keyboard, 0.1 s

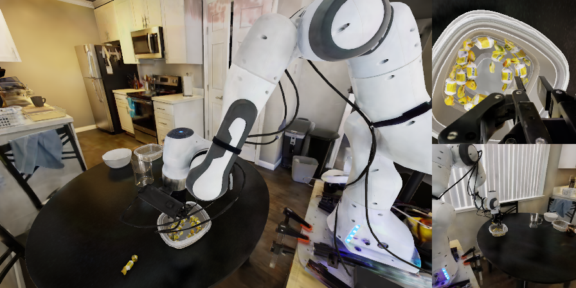R -153 498 472, -17 98 11, -87 -20 44, 22. Camera 578, 0 41 91, 100 0 0

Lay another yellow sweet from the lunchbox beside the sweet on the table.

> d1 f6
